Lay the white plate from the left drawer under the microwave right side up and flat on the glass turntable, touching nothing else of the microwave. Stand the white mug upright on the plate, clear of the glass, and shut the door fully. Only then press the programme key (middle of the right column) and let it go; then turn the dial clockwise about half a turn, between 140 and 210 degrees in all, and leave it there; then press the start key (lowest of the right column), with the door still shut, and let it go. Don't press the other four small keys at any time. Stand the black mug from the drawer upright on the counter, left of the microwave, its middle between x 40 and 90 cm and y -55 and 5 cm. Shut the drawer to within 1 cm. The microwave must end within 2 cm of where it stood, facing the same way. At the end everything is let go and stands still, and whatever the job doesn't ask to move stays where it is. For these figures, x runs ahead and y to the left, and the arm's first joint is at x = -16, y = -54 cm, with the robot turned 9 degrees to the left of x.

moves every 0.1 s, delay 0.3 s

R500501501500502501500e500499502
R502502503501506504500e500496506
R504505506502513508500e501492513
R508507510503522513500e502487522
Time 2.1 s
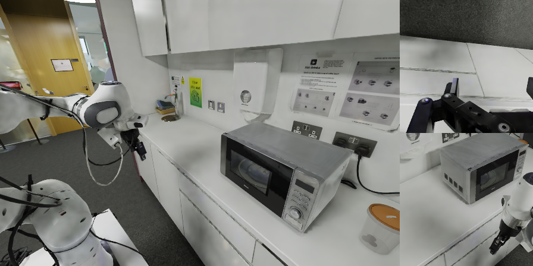C525 R425605411503598518427490567088e360532296

R514510515505531518500e504482532
R521511520506539523500e508477541
R530512524506547527500e514473549
R539513527506554531500e522470556
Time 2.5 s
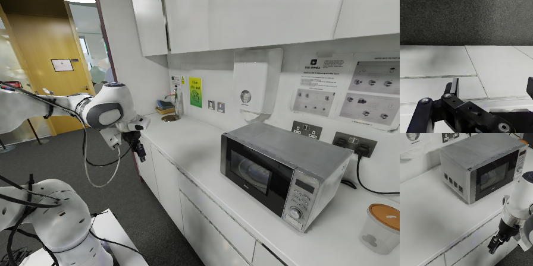C525 R426606412498598520437484576088e360531298

R549513529506560535500e530469561
R560515528506566539500e539470563
R572517524506570542500e548472563
R584519517506574545500e557476560
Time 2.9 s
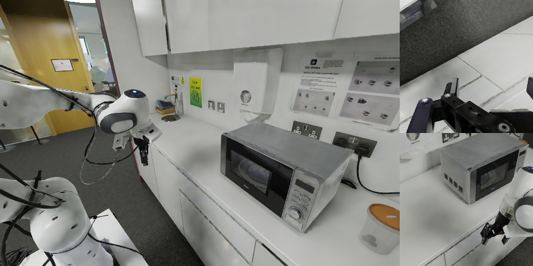C525 R433611416484594531485467593088e362525309

R594523509506577548500e565480555
R603527498507580551500e572485549
R610532485508581552500e578491541
R614537470510581553500e581497533
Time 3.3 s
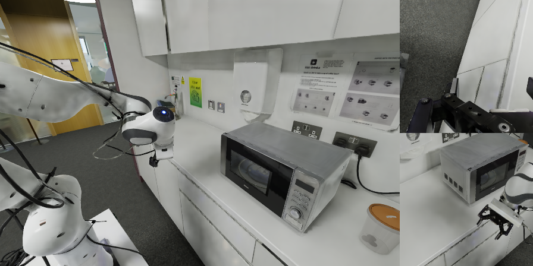C525 R451616420477582553562471573088e372518325

R614542456512580554500e583502523
R610547442515578553500e584507514
R603552430517576552500e582512505
R593556421518573549500e578516498
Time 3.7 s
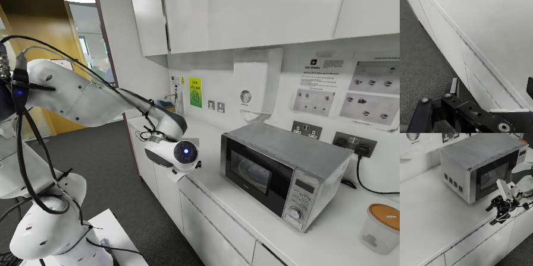C525 R481626413493567574599513498088e391515336

R582559415519570546500e572520492
R569558413520565543500e565522485
R556556416520560538500e558523480
R544552422520554533500e550523479
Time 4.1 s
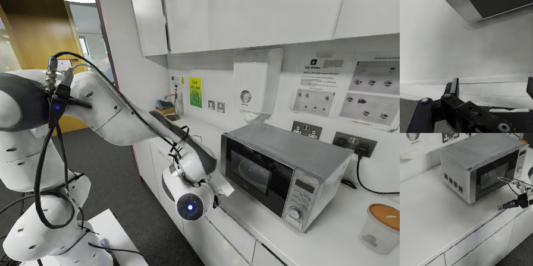C525 R508641390523557579553561441088e412518337

R533547431518547528500e541521479
R525540443515539523500e533519482
R519531455512531518500e525515485
R515520471508521512500e517511490
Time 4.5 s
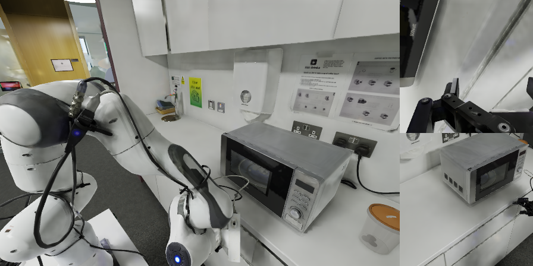C525 R522658364547556568487581443088e428524332

R512510485505513507500e509506495
R511503494502507503500
R509499497501505502500
R508498498500504501500
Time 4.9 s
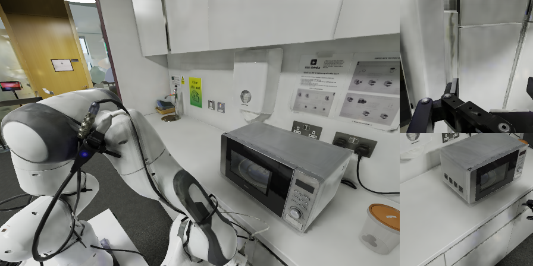C525 R526668350557557560457582462088e436528328

R508498498500503501500
R507498498
R506498499
R504499499
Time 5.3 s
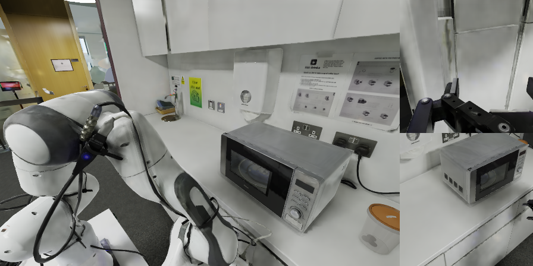C525 R526668350557557559456582464088e436528327

R502500499
hold
hold
hold
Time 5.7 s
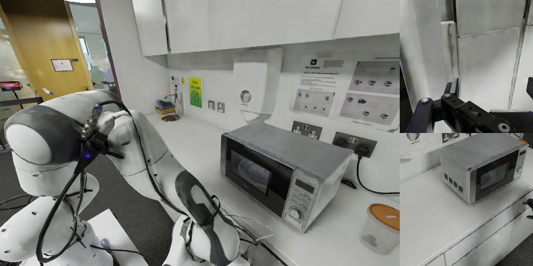C525 R528667350558557558455582464088e436528328

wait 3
R508506509
R516512516
R523517523
R526522526
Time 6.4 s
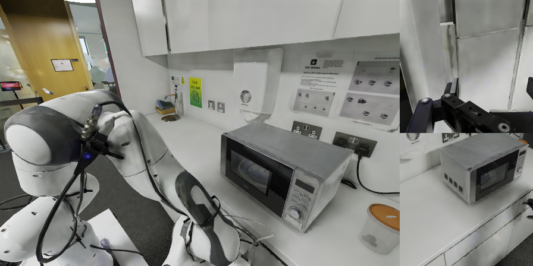C525 R528667350558557558454582465088e437529327

R523523523
R519521519
R516519514497499499500
R515516511497499499500
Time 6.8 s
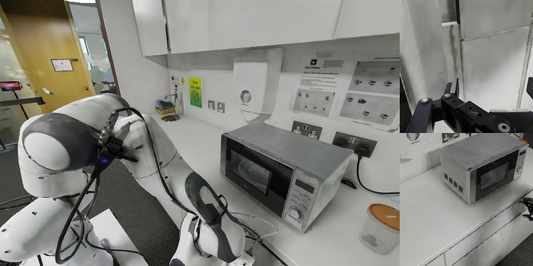C525 R534670356558557558453582467088e441532328

R510514506497499498500
R504513501497499498500
R494510494497499498500
R487506488498499499500
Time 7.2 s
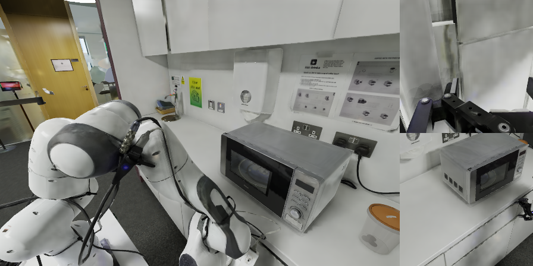C525 R539676361558557558453582467088e447537329

R481504483
R473504478
R462504469498497501500
R451504461498496502500
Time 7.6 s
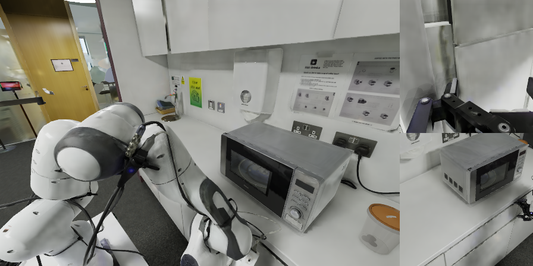C525 R539677361558557558453582467088e448538329

R448504458498495503500
R443504455499495505500
R442504454499495506500
R445504458500496506500
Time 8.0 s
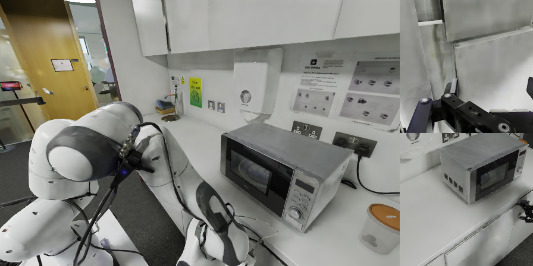C525 R534677357557556560454582466088e447537327

R445504458500496506500
R445503458500496507500
R448503461500496507500
R447503460500497507500
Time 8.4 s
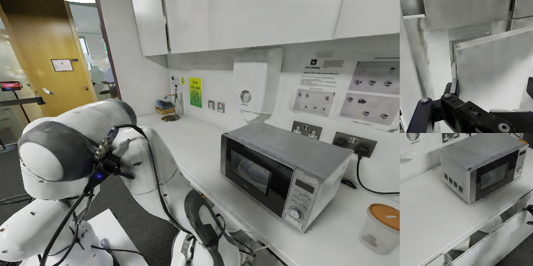C525 R523677348553557563454581464088e443533323

R446504460500497507500
R449504462500497507500
R448504461500497507500
R447504460500496508500
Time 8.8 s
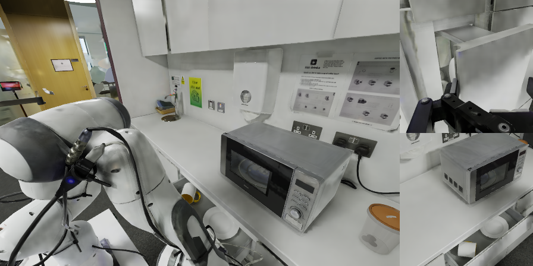C525 R512677340547559566453580462088e439531320

R450504463500497507500
R448504462500497507500
R447504461500497508500
R450504463500497508500
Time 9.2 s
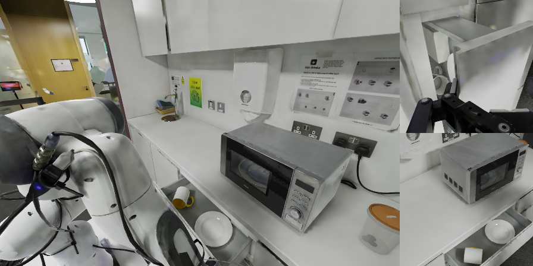C525 R501677332542559569452579461088e436530316

R450504463499497507500
R453504466499497507500
R456504468499498507500
R461504472500498506500
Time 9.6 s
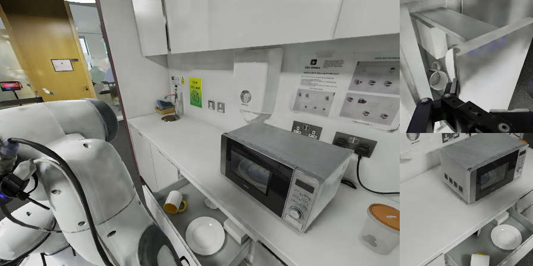C525 R489677322536560571451577460088e433529313

R465504476500499505500
R470504479500499505500
R476504484499499504500
R479504486499499504500
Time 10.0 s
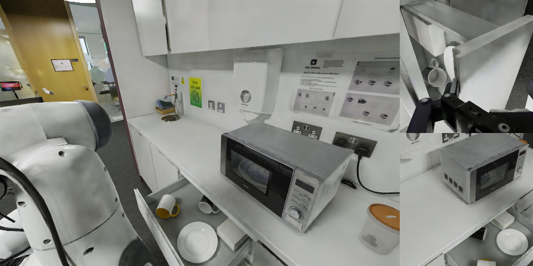C525 R481677316533560573450576459088e431529310

R480504488500499504500
R479504488500499504500
R478504487500499504500
R477504486500498504500
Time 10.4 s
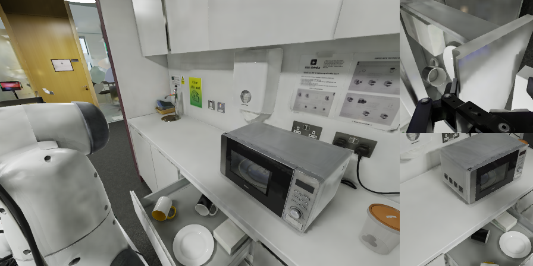C525 R477677313532561573449576459088e430529309

R478504487500498503500
R480504489500499503500
R483504491500499503500
R485504493500499503500
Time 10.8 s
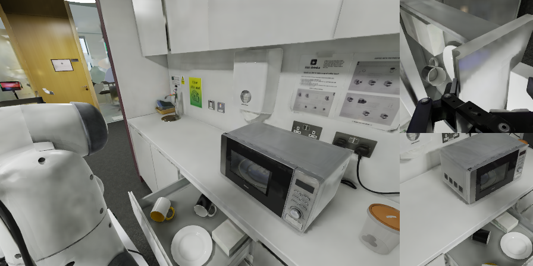C525 R475677311531561573449575459088e429529308

R486504494500499503500
R487504494500499503500
R487504494500499503500
R487504494500499503500
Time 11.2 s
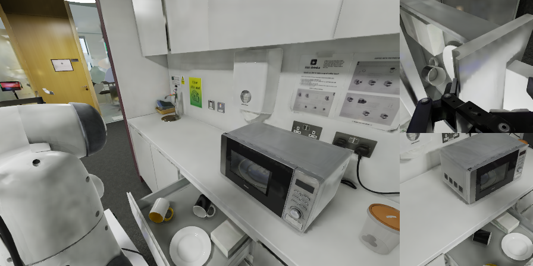C525 R474677310531561573448575459088e429529308

R489504495
R490504496
R490504496
R490504497
R490504497
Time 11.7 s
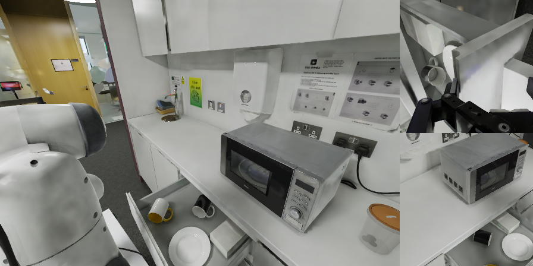C525 R473677310531561573448575459088e429529307

R490504497
R490504497
R490504497
R490504497
R490504497
R490504497
R495501499
R500499501
R504491502
R508484503
R508462509
R506441516500497501500
R504422527499495498500
R500432528500496497500
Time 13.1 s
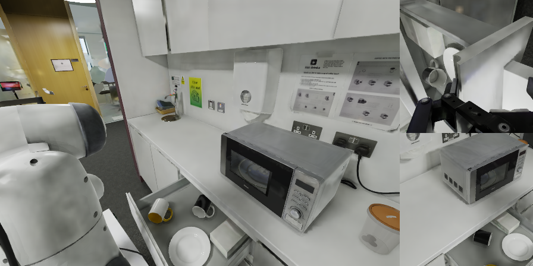C525 R475675308530562572446574460088e426527309

R495428535501495496500
R491447546501490491500
R491463555502485486500
R492479561501481482500
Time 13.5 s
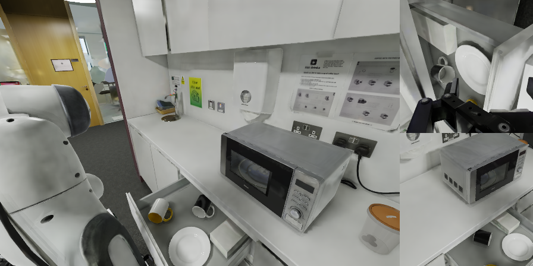C525 R479661310529563572448573456088e418522315

R494491563501479480500
R497496562502479478500
R499498560502479477500
R500499558502479476500
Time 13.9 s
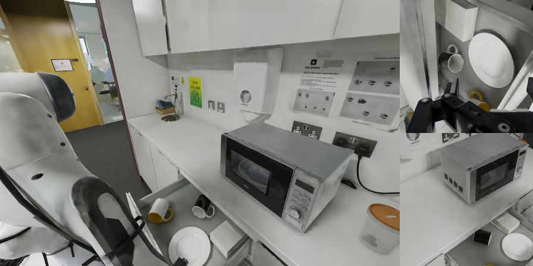C525 R479653321527561574462578450088e408518322

R501500556502479477500
R501501556502479477500
R501502556502479477500
R501503556502479477500
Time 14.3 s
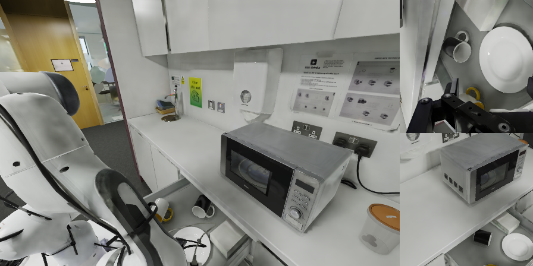C525 R479653335524557579490582444088e409518324

R500503555502479478500
R500503554502479478500
R502503553502479478500
R503504552502479477500
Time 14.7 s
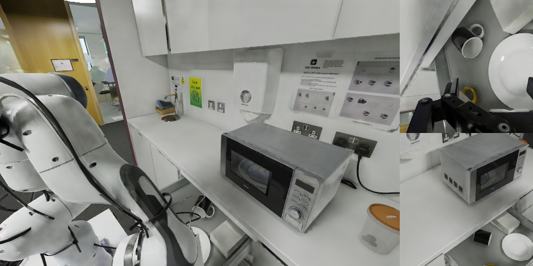C525 R481655349519553583520580444088e414518326

R505504552502479477500
R505507553501479478500
R505509553501479478500
R504517550501484483500
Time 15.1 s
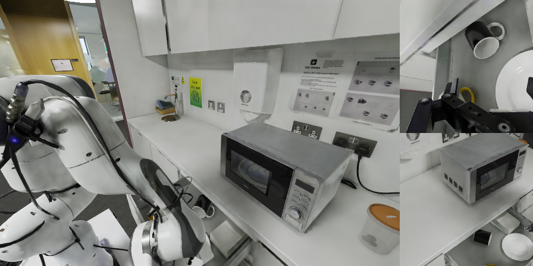C525 R482657364511549586551572452088e419520328

R503525547501488487500
R502531543501492491500
R501528534501494493500
R501527529501496496500
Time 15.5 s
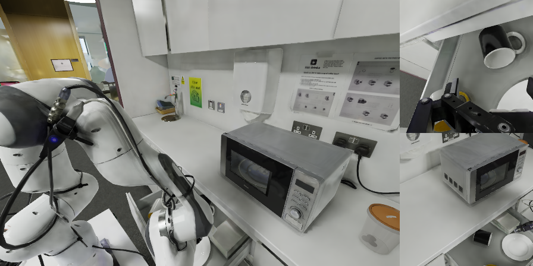C525 R483659377505548588568562462088e425522331

R501524524501498497500
R501521521
R500518520
R500515518
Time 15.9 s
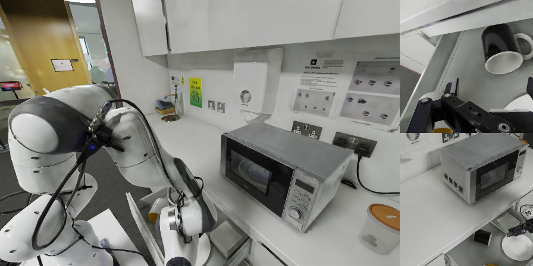C525 R484668386503547588574558466088e434526333

R500512516
R500510514
R500508513
R499508513
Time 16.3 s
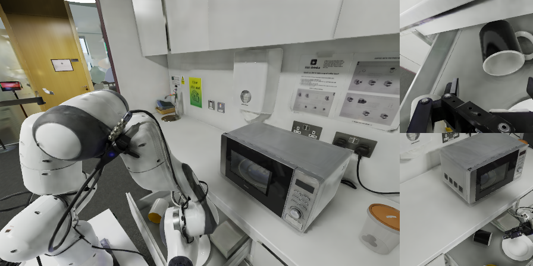C525 R484673390503547588574558466088e440530333

R499508513
R498507512
R498504510
R498502508
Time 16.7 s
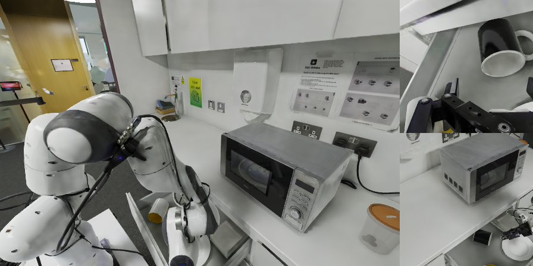C525 R485675392504547588574558466088e442532334

R498500507
R498500507
R498500507
R498500506
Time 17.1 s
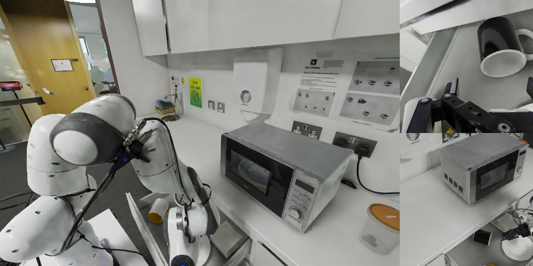C525 R485677393503547588574558466088e443533334

R497500504
R498500501
hold
R499499498
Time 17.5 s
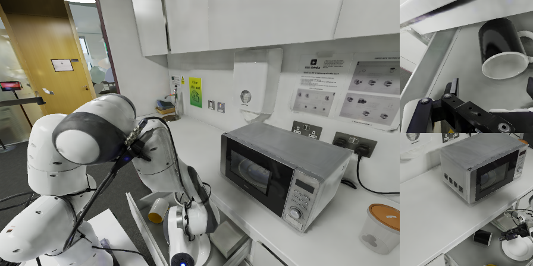C525 R484677394503547588575557467088e443533335

R499499498
R499499498
R499499498
R499499498
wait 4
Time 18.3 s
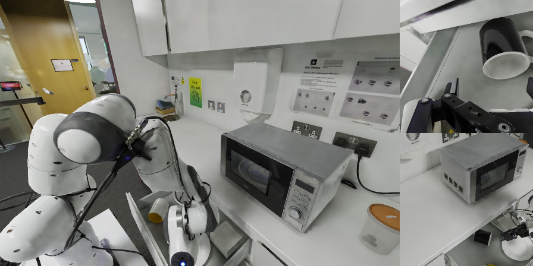C525 R484677394503547588575557467088e443533335

hold
R501504512500500500460
R502509523500500500460
R501514532500499500460
R501518535500498500464
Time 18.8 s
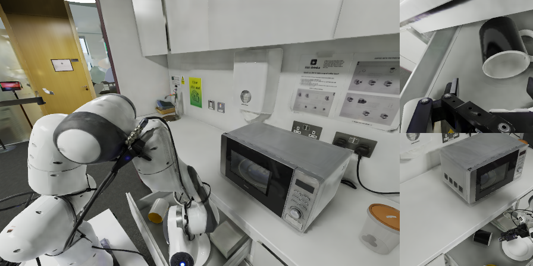C525 R484677394504547588575557467087e443533336

R502519532499498501474
R504519527499499501483
R506517522499499500492
R506515518
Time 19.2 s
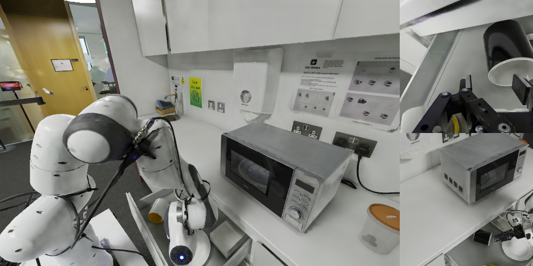C525 R484678401504546589575557467052e445534338

R505513513
R505512512
R505511513
R504511514
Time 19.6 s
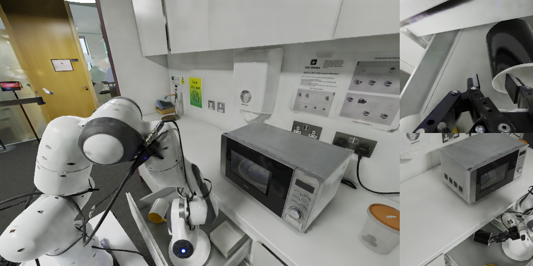C525 R484682407504547588575557467040e448537340

R504511516
R503511515
R503510512
R504509509
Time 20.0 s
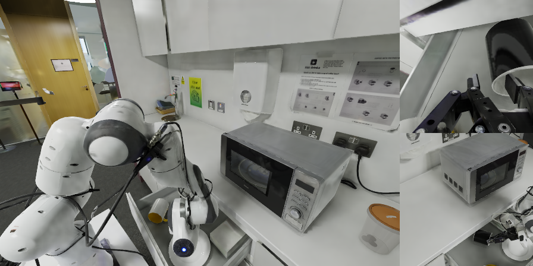C525 R484683408504546588575557467040e449538341

R504508507
R504507506
R504506506
R504506506
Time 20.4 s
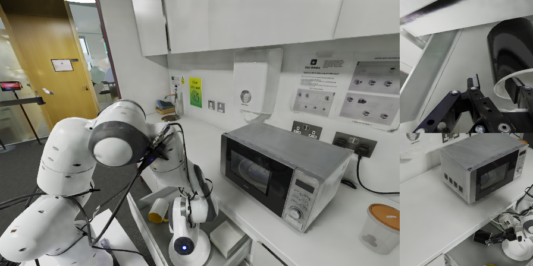C525 R484684410504547588575557467040e450539342

R503506506
R502505505
R500503503
hold
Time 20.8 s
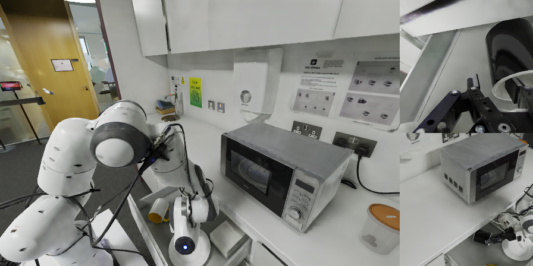C525 R485685411504547588575557467040e450540342

hold
R500498499
R500498499
R500498499
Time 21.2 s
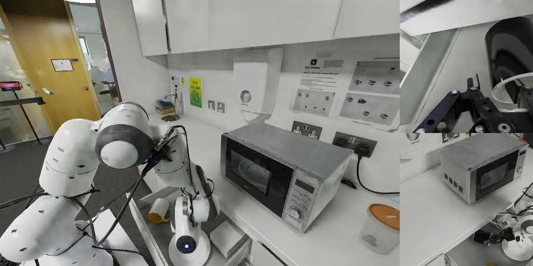C525 R485686412503547588575557467040e451541342

R500498499
R500498499
R500498499
R500498499
R500498499
R500498499500500500460
R500498499500500500460
R500498499500500500463
R500498499500500500472
R500498499500500500481
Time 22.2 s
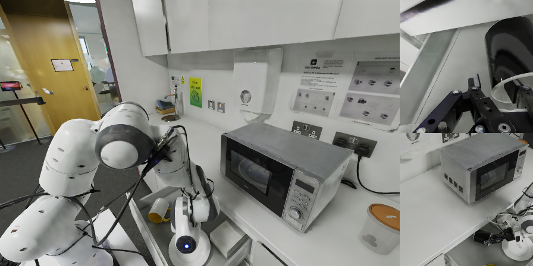C525 R485686412503547588575557467028e451541342

R500498499501500500490
R500498499501500500492
R500498499501500500491
R500498499501500500491
